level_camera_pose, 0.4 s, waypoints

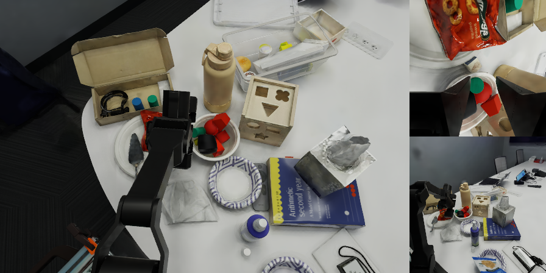R -54 661 337, 8 83 55, 10 -55 83, 38. Camera 761, 0 90 43, 100 0 0
R487665334508583555510445583038

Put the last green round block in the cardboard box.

R489666331509582556499444583040
